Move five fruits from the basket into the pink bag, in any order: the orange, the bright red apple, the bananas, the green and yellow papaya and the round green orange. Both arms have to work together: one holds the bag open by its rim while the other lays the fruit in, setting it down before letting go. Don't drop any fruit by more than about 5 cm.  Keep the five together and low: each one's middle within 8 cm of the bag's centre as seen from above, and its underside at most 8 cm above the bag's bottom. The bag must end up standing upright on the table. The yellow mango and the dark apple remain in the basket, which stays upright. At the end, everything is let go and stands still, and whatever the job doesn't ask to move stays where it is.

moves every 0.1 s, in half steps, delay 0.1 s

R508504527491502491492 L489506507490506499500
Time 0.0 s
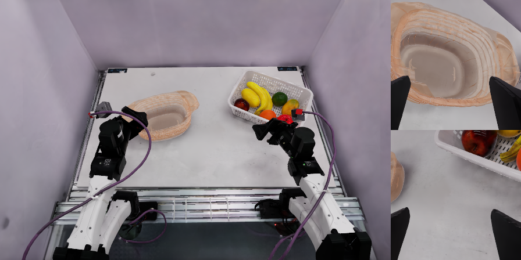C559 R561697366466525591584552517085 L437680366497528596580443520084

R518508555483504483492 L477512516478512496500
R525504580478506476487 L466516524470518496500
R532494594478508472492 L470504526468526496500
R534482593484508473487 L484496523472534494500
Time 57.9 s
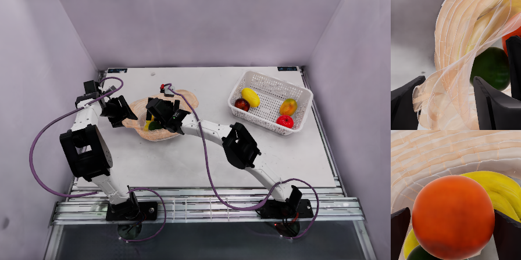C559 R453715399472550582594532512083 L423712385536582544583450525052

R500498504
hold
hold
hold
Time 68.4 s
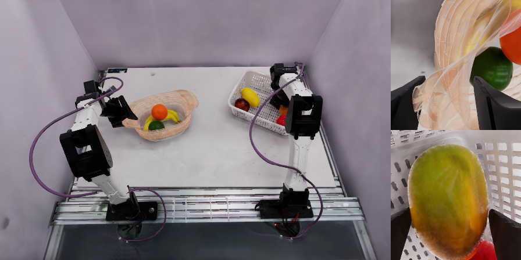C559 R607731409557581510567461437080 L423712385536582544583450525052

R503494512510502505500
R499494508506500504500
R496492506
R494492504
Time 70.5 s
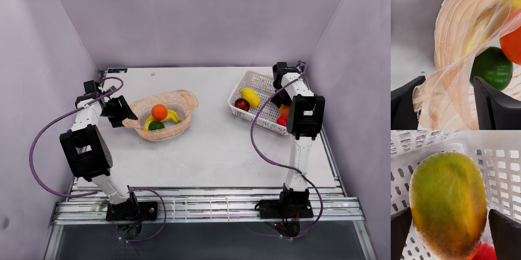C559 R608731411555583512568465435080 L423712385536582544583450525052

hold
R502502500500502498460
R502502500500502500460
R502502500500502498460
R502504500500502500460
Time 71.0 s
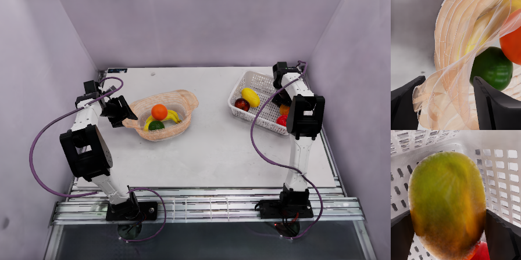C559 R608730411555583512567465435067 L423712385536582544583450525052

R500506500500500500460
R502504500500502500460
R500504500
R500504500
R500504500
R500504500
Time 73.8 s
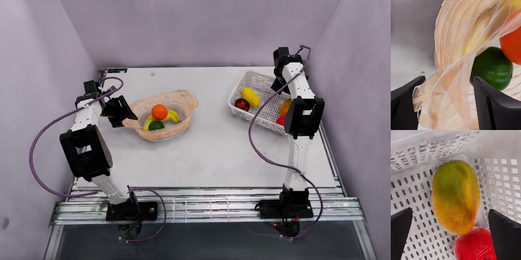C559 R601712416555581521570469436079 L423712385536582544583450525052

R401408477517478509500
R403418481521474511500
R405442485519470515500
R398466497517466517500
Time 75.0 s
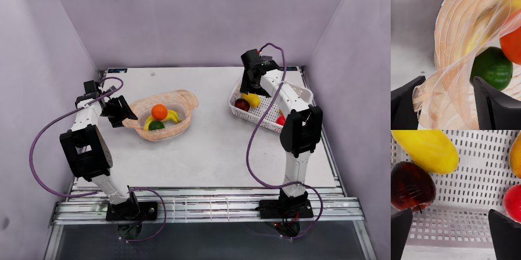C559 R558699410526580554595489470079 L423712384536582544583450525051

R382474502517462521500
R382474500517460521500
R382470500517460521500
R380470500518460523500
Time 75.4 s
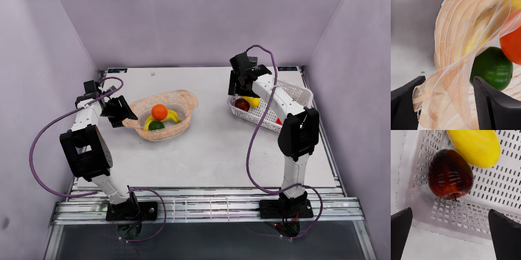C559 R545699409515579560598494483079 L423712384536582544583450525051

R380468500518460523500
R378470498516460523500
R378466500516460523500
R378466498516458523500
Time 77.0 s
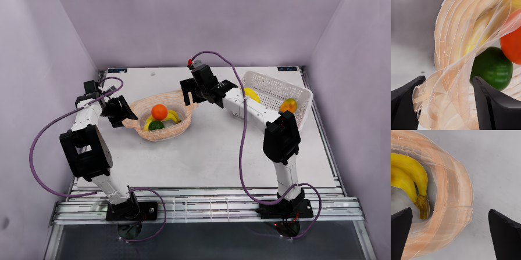C559 R488696405456563565588513546079 L423712384536582544583450525051

R362478492515458521500
R362478490515462521500
R394478491511472519500
R403480489509476517500
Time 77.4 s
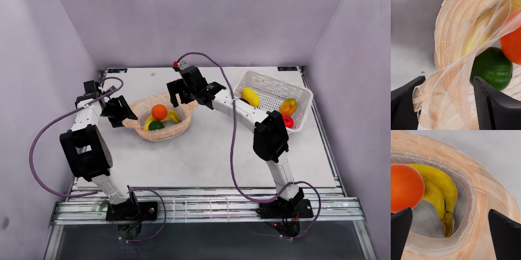C559 R472697404445558560580515559079 L423712384536582544583450525051

R412480494509478515500
R412478498509480515500
R428486491507482513500
R435492485503482510500
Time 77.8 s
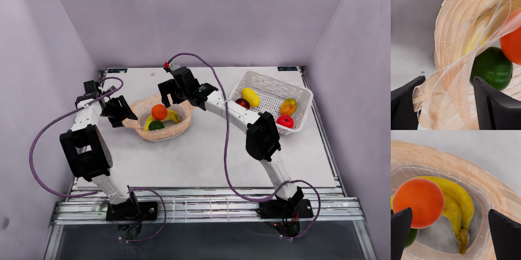C559 R464696405441554560577516562079 L423712384536582544583450525051

R441492486503484510500
R440488492503484510500
R445492488503484510500
R447494486501484508500
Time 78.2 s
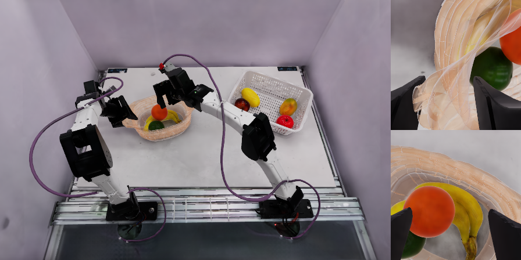C559 R460696405439552559575516564079 L423712384536582544583450525051

R451496485501484508500
R449492486501484508500
R451496485501484508500
R457494485501486508500
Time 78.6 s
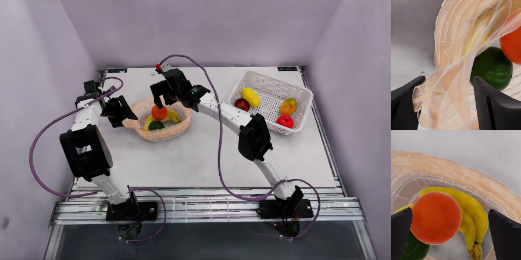C559 R456696405437551559574516565079 L423712384536582544583450525051

R463496483500486506500
R467494484500486506500
R469492486500486506500
R471496486500486506500
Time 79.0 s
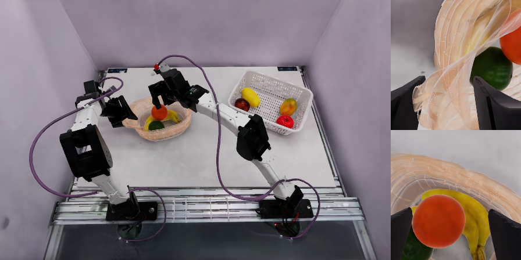C559 R456696404437551558574516565079 L423712384536582544583450525051

R471496486500488506500
R475496486500488506500
R481496489502492504500
R488494495502496504500
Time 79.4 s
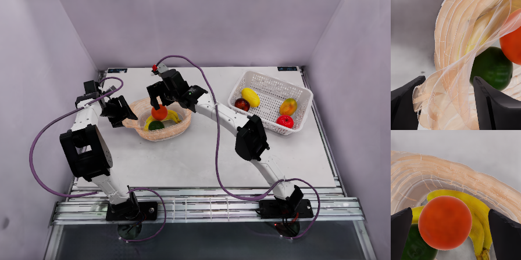C559 R453697402434551555570518569079 L423712384536582544583450525051

R496492502
R500492506
R500492506
R502496506
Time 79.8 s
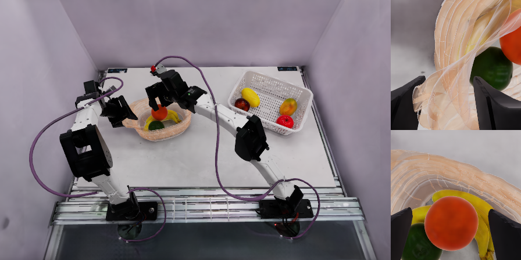C559 R452696402432550554569518570079 L423712384536582544583450525051

R504498504
R504500504
R504502502
R506502502
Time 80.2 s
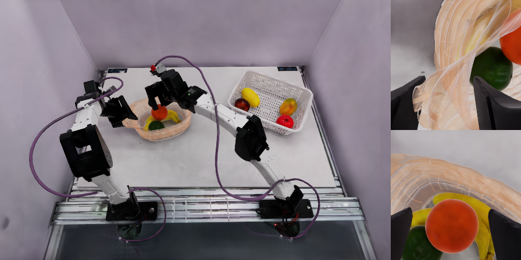C559 R451696402432549555569518570079 L423712384536582544583450525051

R506504502
R506502502
R506504502
R504502502
R504504500
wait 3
R500494500
R500494500
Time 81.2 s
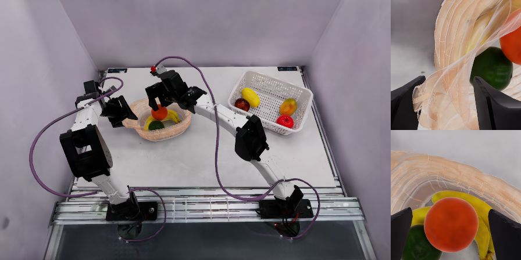C559 R452697402432550554569518570079 L423712384536582544583450525051

R498516494498498498500
R497538488496498494500
R495558486496500496500
R493562487
R491544489
R485516491504500504500
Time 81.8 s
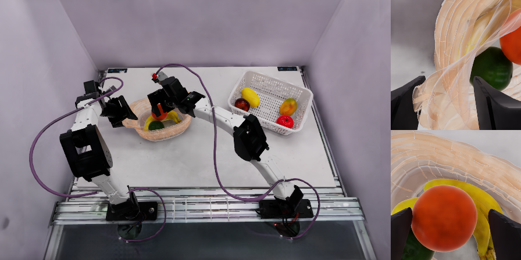C559 R452708401434554552570519569079 L423712384536582544583450525051

R492514493
R492508495
R492510495
R494514494
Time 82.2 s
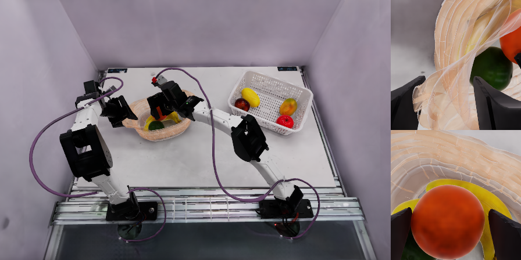C559 R451712400433553552570519569079 L423712384536582544583450525051

R496508496
R494506496
R494508496
R494514496
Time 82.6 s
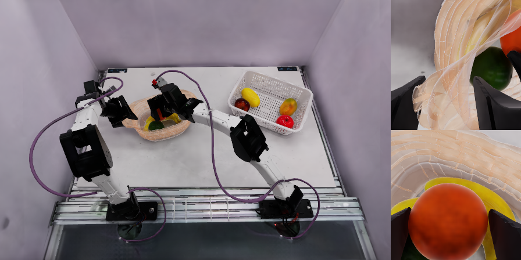C559 R451714400433553553570519569079 L423712384536582544583450525051

R496510496
R496506496
R496502496
R496502496
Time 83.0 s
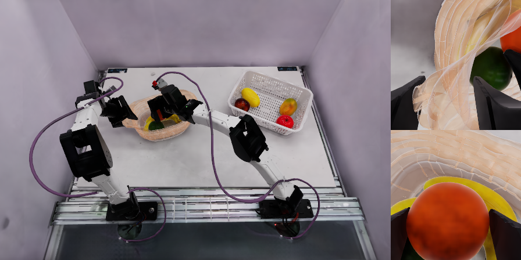C559 R451715400433553553570519569079 L423712385536582544583450525051

R496502496
R496502496
R496502496
R496500496
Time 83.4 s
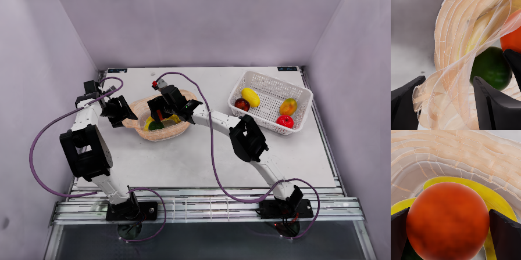C559 R451715399434553553570518569079 L423712385536582544583450525051

R498498498
hold
hold
hold
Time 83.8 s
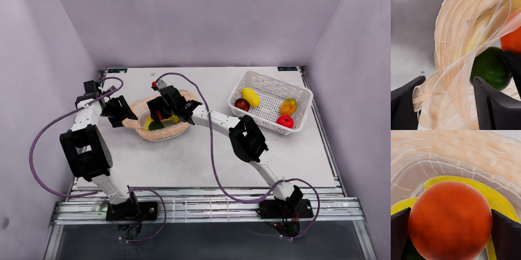C559 R450715399434553553570518569079 L423712385536582544583450525051

hold
R500498500500498500460
R500498500500498500460
R500498500500498502460
R500498500500500502460
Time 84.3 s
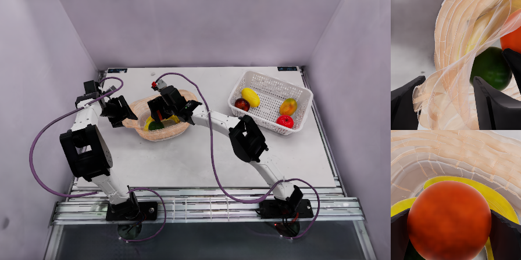C559 R451715399434553553570517569074 L423712384536582544583450525051

R500498500500500502460
hold
hold
hold
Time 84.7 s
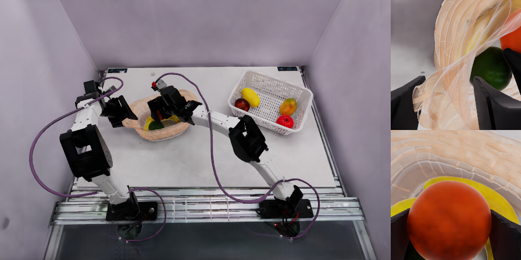C559 R450715399434552554570517569074 L423712385536582544583450526051

hold
hold
R512494495498490496490
R523488492495480492490
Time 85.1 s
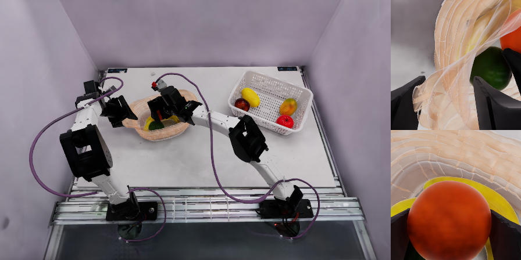C559 R450715399434552554570517569074 L423712385536582544583450526051

R529490484493464487490
R532494474489452483490
R534496472487446481490
R534496472487444481490
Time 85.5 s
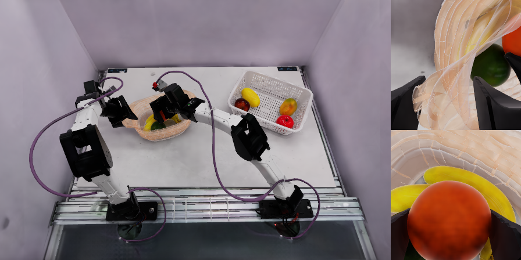C559 R454716397430558540559517579074 L423712384536582544583450526051

R526498472489444483490
R524518470489444483490
R518544471487458483490
R518566469485466481490
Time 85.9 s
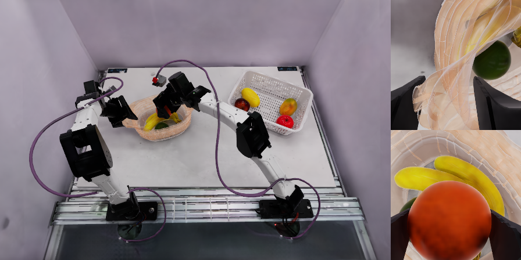C559 R457709396424561524540515590074 L423712384536582544583450526051

R518566471485474483490
R514552477487478487490
R511540483491480491490
R509534489492482493490
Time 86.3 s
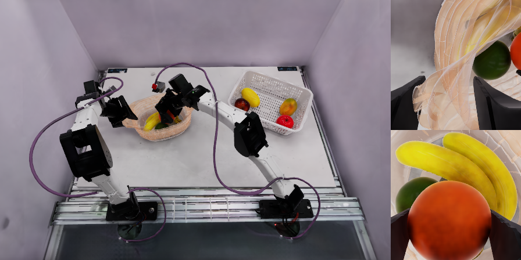C559 R459716392426566513532517593074 L423712384536582544583450526051

R511536491492482493490
R509536493492486493490
R509534493490488495490
R507534490490492495490
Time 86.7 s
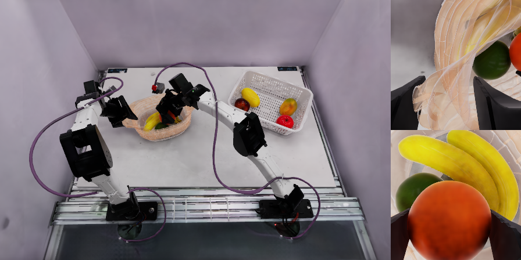C559 R459716392426567510527516595074 L423712384536582544583450526051

R507534492490494495490
R505532492490494495490
R505532492490494495490
R507532492490496495490
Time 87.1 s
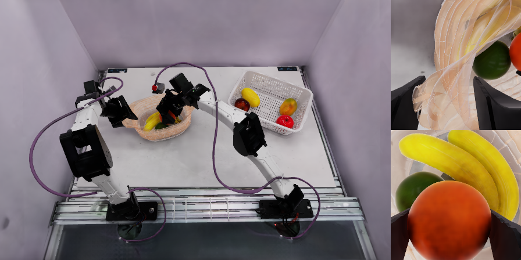C559 R459716393425566508526517595074 L423712384536582544583450526051

R507532490490498493490
R507530486493498491490
R507528488493500491490
R511526491495500492490
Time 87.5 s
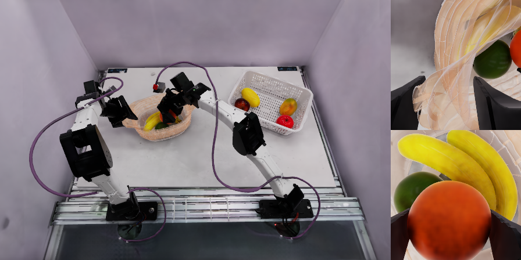C559 R459717393425566507525518595074 L423712384536582544583450526051

R509526491495500492490
R509524491495500492490
R509524493494502494490
R507522492494502494490
R507522492494502494490
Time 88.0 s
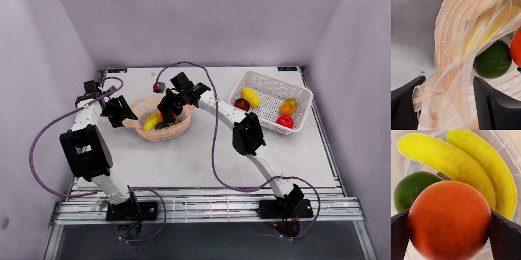C559 R459717393425566507525518595074 L423712384536582544583450526051

R507520492496502494490
R507520492496502494490
R507520492496502494490
R507520492494502494490
R507520492494502494490
R507520492494502494490
R507518490494502494490
R507518490494502494490
R507518492496502494490
R507518492494502494490
R510512495499514486490
R514504497503526480490
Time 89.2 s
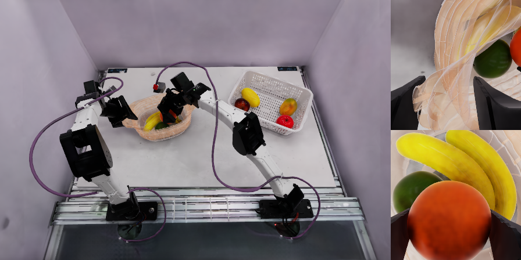C559 R459717394425566507525518595074 L423712384536582544583450526051

R520500497506540472490
R523494492508546468490
R523490486510546469490
R525490484510546471490
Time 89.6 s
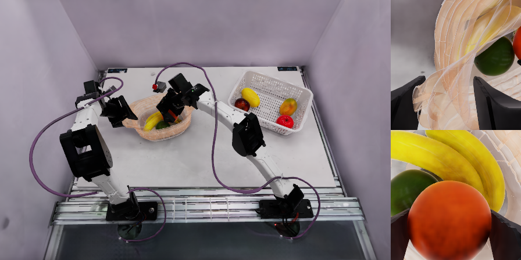C559 R462718396436574523543509590074 L423712384536582544583450526051

R521488485510538479490
R513482487507526488490
R505478488504516494490
R503476488502510496514
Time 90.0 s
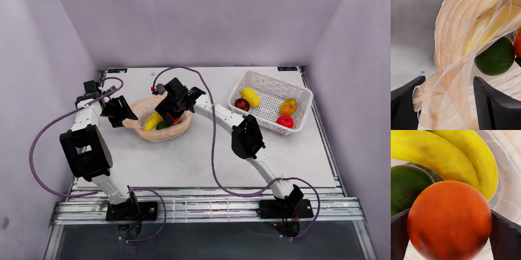C559 R464720395446578532554503584074 L423712384536582544583450524051

R501476488502508498509
R501476488504508498509
R504476494504506498500
R504476496504506498500
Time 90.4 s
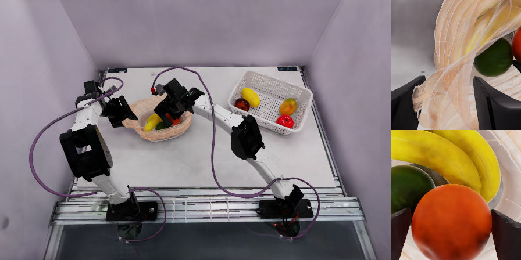C559 R464720394447579532555503583081 L424712384537582544583450524051

R504476496504504498500
R502476498
R500478500 L498498504
R498478504 L496498504
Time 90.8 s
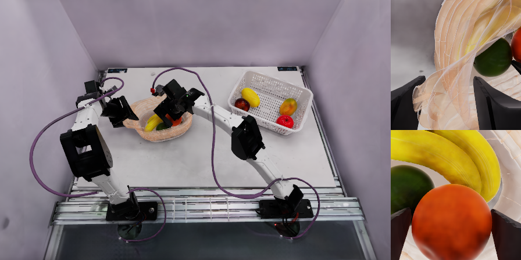C559 R465720393450580533557502582082 L424712384538582543583450523051

R498478504504500504500 L496498504
R495482508504500506500 L494500504
R493482514501500510500 L494498504
R493484512501498510500 L494498504
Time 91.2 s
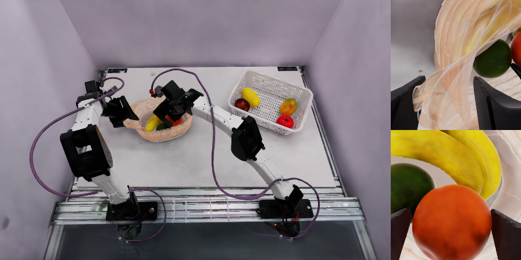C559 R465719392452581535558499582082 L425712384538582543583450523051

R493486510501498510500 L496498504
R493486510501498508500 L496498504
R492486505501498508500 L496498504
R492488503499498508500 L496500504
R492488503500498506500 L496500504
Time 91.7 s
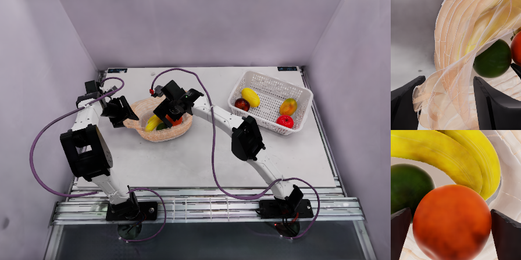C559 R465719392451580535557499582082 L425712384537582543583450525051

R492490501 L496500504
R494492500 L496500504
R494492502 L496500504
R496492502 L496500504
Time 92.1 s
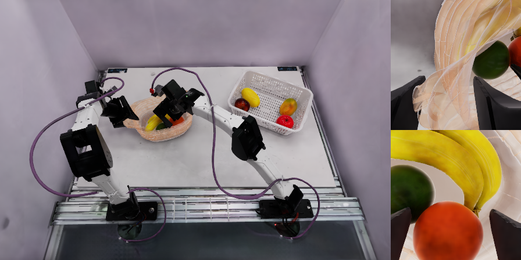C559 R465718392450580534557501582082 L425712384537582543582449525051

R496492502 L496500504
R496496500 L496500504
L496500504
R500506500
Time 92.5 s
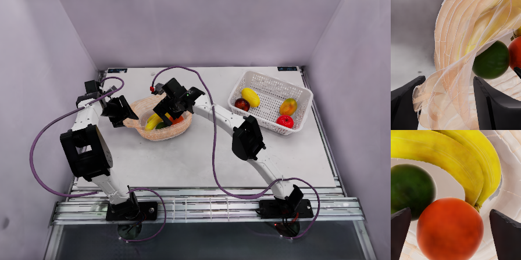C559 R465716393449579535557501582082 L424711385536582544582450526051

R500508500
R500508500
R500508500
R500508500
R500508500
R502460500508500507500
R502412502513502515500
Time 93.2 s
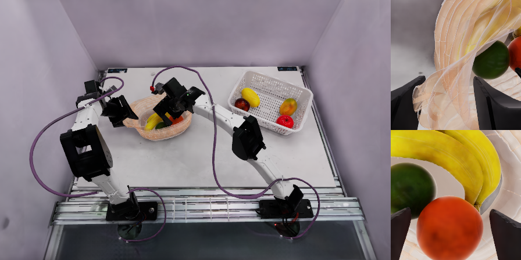C559 R465716393449579534557502582082 L424711385536582544583450526051

R516374505521508521500
R529340512528516530500
R525348518530516528500 L498502496
R540360531526528524500 L490506497496494506490
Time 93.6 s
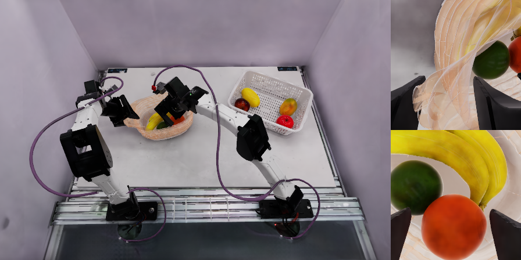C559 R467709389445576535557503582082 L427710385543578545580444520051

R555384540523540516500 L478512498493492514490
R581404548519548509500 L472516498493490518490
R609410554518558501500 L470516498493490518490
R602412555520552499500 L466516502495488520490
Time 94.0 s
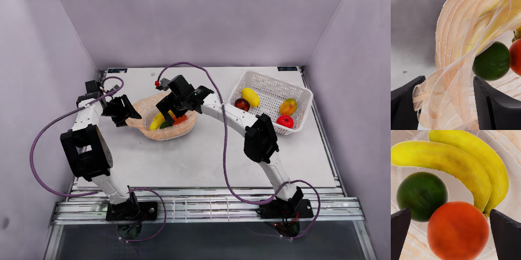C559 R469705388444574538563507578082 L430709384547577543579442519052

R622418565520556495500 L458516505497486520490
R616426566521552491500 L449518507496484522490
R612430566521548489500 L445518506496484524490
R620438566519550489500 L464508503499488512490
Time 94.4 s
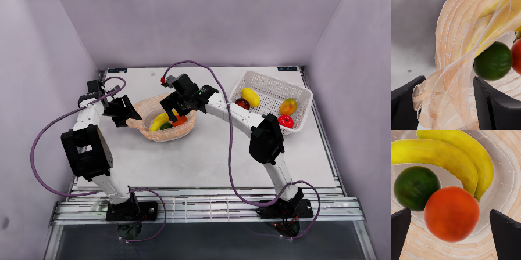C559 R479699392452573548574504568082 L423711385536582545583450524052

R607466548511544491500 L508498499
R606490535505544490500 L521500493498506496490
R606494531503544490500 L523500492498508496490
R610484536507546492500 L521500491498508496490
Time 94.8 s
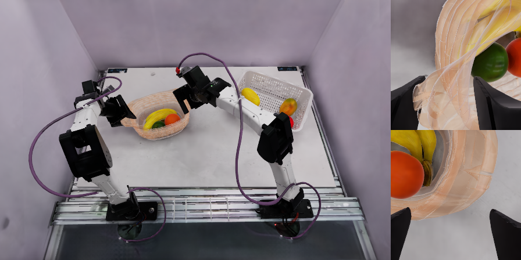C559 R493699396466577554584499554082 L421711386534582546583451528052

R610474538508548495500 L519500491498508496490
R610474536508548495500 L517500491498508496490
R608474534508546495500 L517500491498508496490
R610480534509546493500 L517500491498506496490
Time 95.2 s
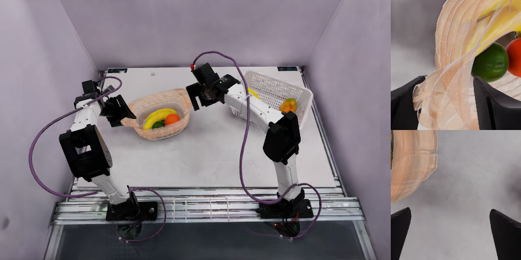C559 R507698399480579557593496537082 L421711386534582546583451527052

R610484532507546492500 L517500491498506496490
R610484532507546490500 L513500491498506496490
R612484530507546490500 L511500491498504496490
R612484528507546490500 L507500490
